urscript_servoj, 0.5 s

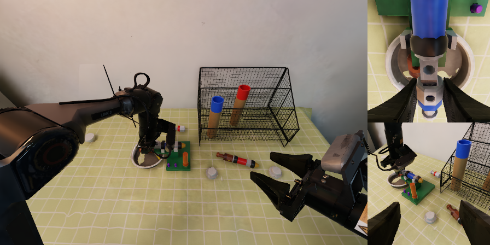R joints 38 28 -17 -11 13 12, 180 -148 238, 72 59 -37, 63 -78 -3, 69. L joints -28 115 -83 8 66 60, 353 165 76, 2 19 -98, -100 0 -2, 27. Camera 20 22 548, 69 2 -73, 1 -100 -2
servoj([0.6561, 0.4933, -0.3023, -0.1877, 0.2240, 0.2008]) # right
rq_move(79) # right
servoj([-0.4843, 2.0062, -1.4553, 0.1423, 1.1521, 1.0514]) # left
rq_move(186) # left

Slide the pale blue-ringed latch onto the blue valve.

rq_move(78) # right
servoj([-0.5050, 2.0266, -1.4894, 0.1353, 1.1774, 1.0285]) # left
rq_move(194) # left
